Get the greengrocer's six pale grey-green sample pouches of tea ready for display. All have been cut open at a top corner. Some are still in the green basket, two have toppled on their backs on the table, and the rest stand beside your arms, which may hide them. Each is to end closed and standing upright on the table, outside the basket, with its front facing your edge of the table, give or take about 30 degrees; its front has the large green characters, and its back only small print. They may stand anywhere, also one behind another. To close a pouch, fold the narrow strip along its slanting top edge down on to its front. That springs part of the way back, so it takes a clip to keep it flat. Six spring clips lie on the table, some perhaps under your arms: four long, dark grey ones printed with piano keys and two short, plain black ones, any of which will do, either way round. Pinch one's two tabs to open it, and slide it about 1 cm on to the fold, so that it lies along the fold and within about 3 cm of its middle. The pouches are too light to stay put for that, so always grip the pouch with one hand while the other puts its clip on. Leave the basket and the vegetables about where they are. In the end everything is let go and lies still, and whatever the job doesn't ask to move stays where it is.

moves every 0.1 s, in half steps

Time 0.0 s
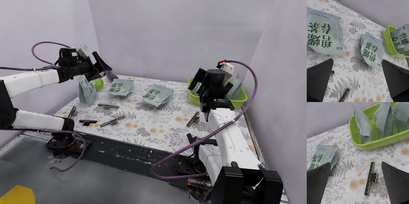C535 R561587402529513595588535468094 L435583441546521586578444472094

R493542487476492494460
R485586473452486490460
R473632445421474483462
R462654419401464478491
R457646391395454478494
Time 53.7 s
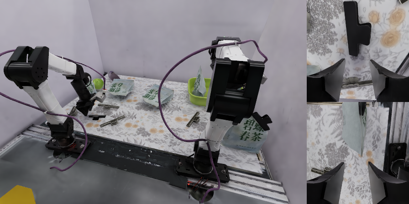C535 R581596372557580481473496404043 L408638418527596496491498400048

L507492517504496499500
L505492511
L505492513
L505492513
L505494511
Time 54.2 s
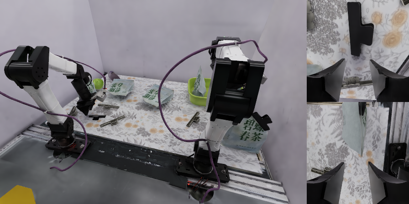C535 R581596372557580481473496404043 L408638419527596496492499400048

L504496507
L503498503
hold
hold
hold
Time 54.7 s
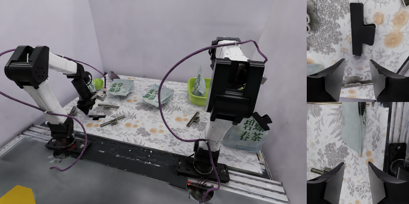C535 R581596372557580481473496404043 L409637419527596497492499400048

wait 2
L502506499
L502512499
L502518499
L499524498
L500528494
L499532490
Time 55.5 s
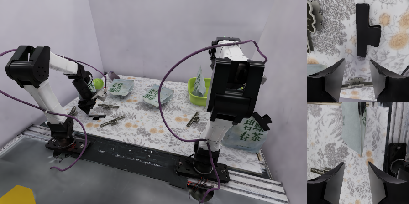C535 R581596372557580481473496404043 L409638422527596500492502400048

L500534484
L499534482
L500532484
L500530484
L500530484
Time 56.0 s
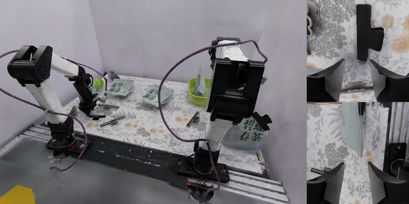C535 R581596372557580481473496404043 L409642422527596500492502400048

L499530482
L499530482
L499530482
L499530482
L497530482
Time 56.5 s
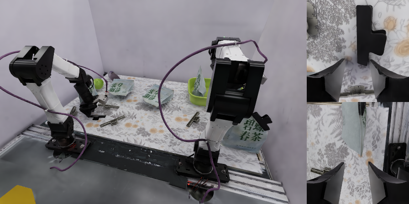C535 R581596372557580481473496404043 L409644422527596500492502400048

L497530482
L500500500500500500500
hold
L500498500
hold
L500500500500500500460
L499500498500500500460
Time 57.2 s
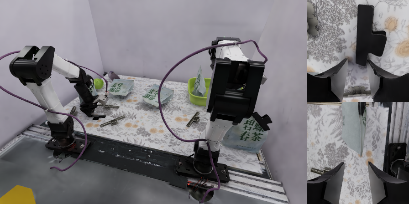C535 R581596372557580481473496404043 L409644422527596500492502400037

L499500498500500500463
L499500498500500500480
L499500498500500500480
L499500498500500500480
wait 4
L499494488496500501490
L497486480492500500490
R487512530506480498514 L497462480490496503490
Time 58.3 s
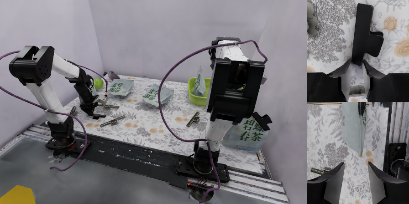C535 R581596372557580481474496404044 L409644422527596499492501400020

R472524559514460496514 L495440481489490505490
R429552585519426495511 L527414516494484510490
R395568604525400493500 L558400541500478515490
R368580595525386493500 L601408552504478514490
R357578587526382495500 L621426551505476513490
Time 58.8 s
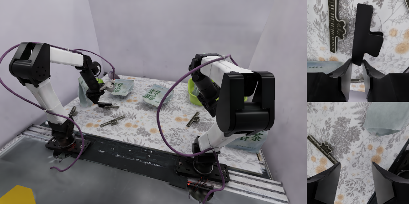C535 R564609382559579518526502404056 L422626430525597506496507400020

R359570576522382490500 L628448531503474510490
R362560571521380486500 L632454521503474510490
R365544570521380476500 L636452508505474505490
R372528573524382467500 L641450500509474502490
R377506576528386456500 L640454484510476497490
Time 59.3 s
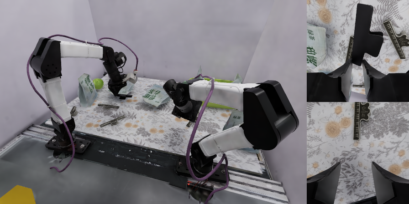C535 R539624388536572560587498450056 L452615433524596512501513401020

R380492579532390448500 L642456473509478496490
R385472580536396439500 L624464467507482494490
R386462579539402430500 L608470470507484494490
R390446578543410420500 L574480476505488497490
R392432576548418415500 L554486484503490497490
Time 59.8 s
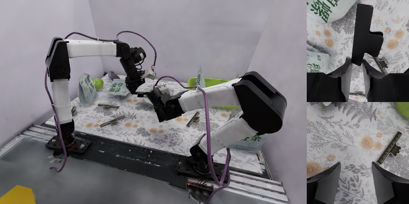C535 R520624398512553584592462511056 L476608425530594517505516401020

R397418571550430408500 L531492494504492499490
R399408566554438405500 L521496501504494501490
R402402553555450401500 L510498508
R404396544556456398500 L507500511
R405400525555466401500 L503502512
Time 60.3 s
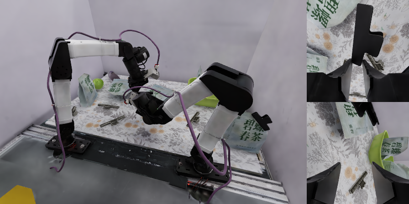C535 R503615406500528596542413525056 L479607424530594518507517402020

R404402511551472404500 L503502512
R412420504544478422500 L503502512
R418436501536482439500 L503502510
R438454523525488469500 L502500506
R452470539514490492500 L501498504
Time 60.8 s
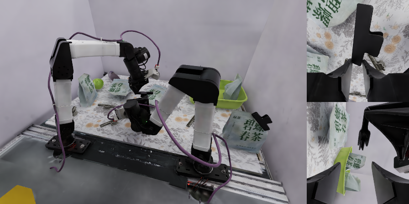C535 R491610407494512599490401511056 L479608425529594519508518402020

R470476543510496506500
R479480539507496513500
R480482528505496513500
R476484519505494513500
R473484513504492514500
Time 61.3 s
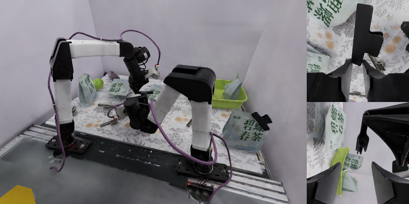C535 R491609410496510599489401510056 L480607425529594520508518402020

R474484513504492514500
R474486513504492514500
R476486512503492512500
R478488512503494512500
R486492508503496510500
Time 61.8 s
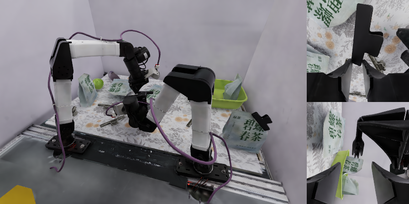C535 R488607411493509599492401509056 L480607425529594520508518402020

R493498504502498506500
hold
hold
hold
hold
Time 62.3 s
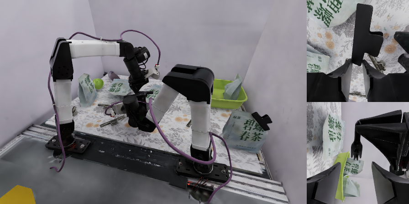C535 R487607412492509599494400508056 L480607425529594520508518402020

hold
R505502503 L503500497498498499490
R507502504 L506500492497494497490
R510502508500502500500 L513500486497490497490
R511502510501502502500 L518500481497488495490
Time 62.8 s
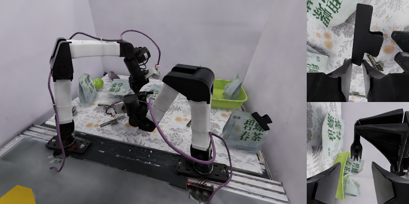C535 R488607413493508599495400508056 L480607424529594520510517402020

R511502512499504502500 L519500478497488495490
R513504511 L518498481497488495490
R511504510498502501492 L515498488498488494490
R508504508498502501492 L512498491499490496490
R505504505499500498494 L511498495501494496490
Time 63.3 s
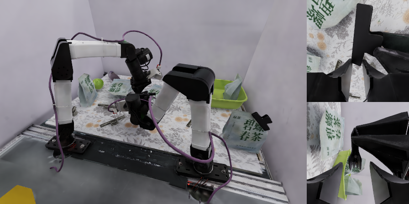C535 R490607415495508600498400508049 L483608420530594518515515402020

R505504503 L508498498
L507498502
L505498505
L503498505
R501504498 L503498505
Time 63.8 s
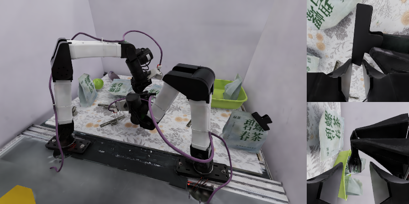C535 R490607415495508600499400508049 L484608419530593519516514402020

R502504499 L503498503
R502504499
R502504499
R504504499
R503504497
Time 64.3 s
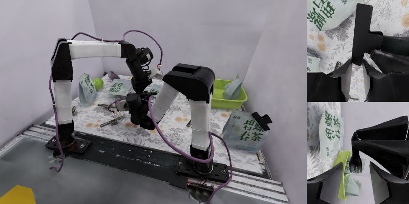C535 R490607415495508600497400508049 L484607420531593519517515403020

R502504499
R502502499
hold
hold
hold
R500498500501502502460
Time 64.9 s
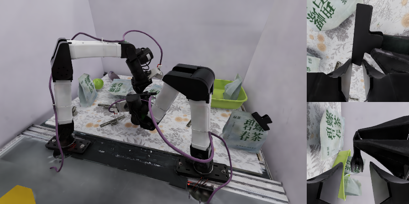C535 R491608415495509600496400508043 L484607420531593520517515403020

R500498500501502502460
R500498500500502500462
R500498500500502500484
R500498500501502502487 L498500499498500501481
R500498500501502502487 L498500501498500501481
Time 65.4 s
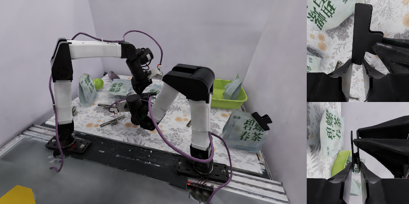C535 R491608415495509600496400508014 L484607420530593520517516403019

R500498500501502502488 L498500499498500501481
L498500499498500501517
L497500497498500501517
L492496494497500503516
R498498501500500500490 L489494490
R498498501500500500490 L479478485495500505500
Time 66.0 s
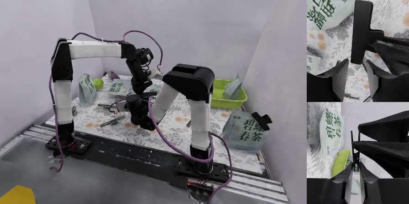C535 R491608415496508600497400508011 L484608420530593520516516403035

R496498501500498500490 L472458480495500505500
L473440482
L478426485499500498500
L487430489501498496500
L489446488501494496500
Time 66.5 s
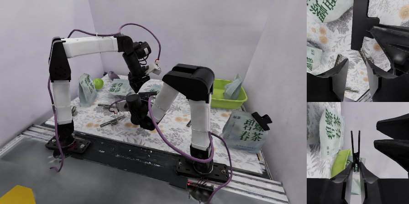C535 R491607415496508600497400508011 L481599418529594520517515403035

R506504474496502491490 L483460492496474491537
R515510446493506481490 L474468496493452487537
R554482445488514462490 L455462501489422480527
R593446451486518446490 L435456505485398475500
R638416474486526440490 L420460511482384472500
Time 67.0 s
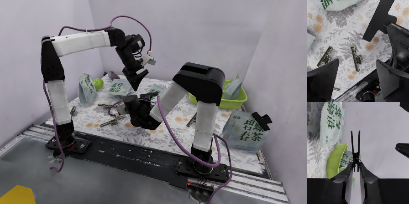C535 R495603409500512599485402512011 L476592417533591525549506413072

R661406491485530436490 L418462511484378469500
R672426492480534431490 L422468518490382470500
R672444484473532429490 L427472528494384470500
R664450469469530438490 L458496552515416488500
R662444462472528447490 L487518576533444506500
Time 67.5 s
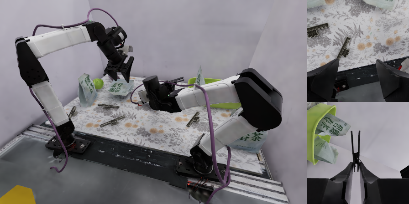C535 R526584408524516596465410524011 L463586420528587542590492458072

R656436455477526467490 L539550577541504537500
R648432451480526480490 L576570569542550559500
R632424451489522505490 L605580553540578572500
R618418453498520525490 L613570545540590574500
R598400462516516552490 L613552538543592569500
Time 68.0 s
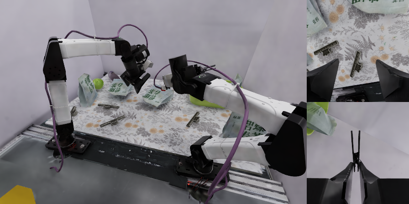C535 R554564399542517589474408530011 L477602425513586549569527433072

R582386472531514572490 L612542533544592567500
R558388478537510571491 L612550518544590567500
R545396482540508564491 L614558507543588567500
R524434490528502544491 L603558498537576561500
R517458495519500532491 L592550496532566552500
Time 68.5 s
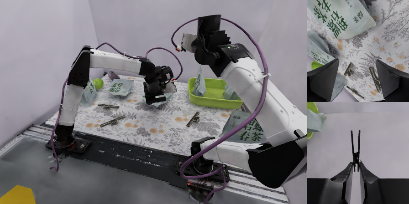C535 R568539393547510588514401503011 L497617422511582557511556418072

R508478500509500518491 L568534499527548538500
R506486500505500511491 L550520503524536527500
R499496502502498506491 L535506507519522518500
R499504504 L527500507515512510500
R497504505 L520498511512506507500
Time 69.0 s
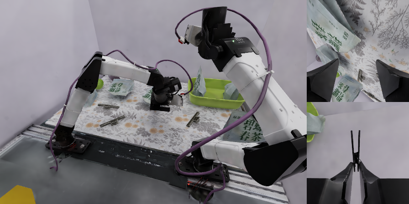C535 R570536392548509587520402499011 L504622419511580559488560421072

R497504505 L513496511512504505500
R497502505 L509498512510504506500
R497502505 L509498512509502504500
R497502505 L509498510509502504500
L509498510509502504500
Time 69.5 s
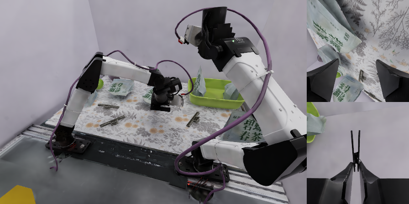C535 R570537392547510588521402500011 L505622420511579560487561422072

L509498510509502504500
L508498506507502502500
L505496503
L502496501
hold
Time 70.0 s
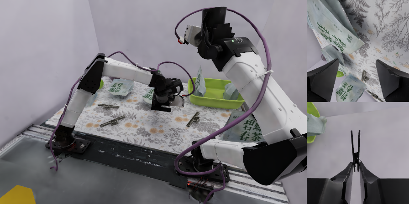C535 R569537393547510588521402500011 L506622421510577563485564425072

hold
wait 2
L513500511511500493500
L526498522523500486500
L527506526535498483500
L519520524542498487500
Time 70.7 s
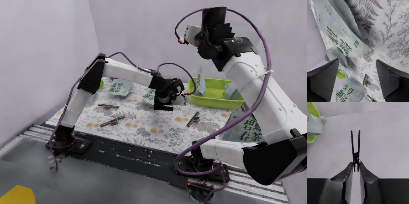C535 R569537393547510588521402500011 L509621423515571569489570430072

L506528515541498491500
L501526510541498491500
L500530523531500494500
L497536536524500498500
L496536547513500501500
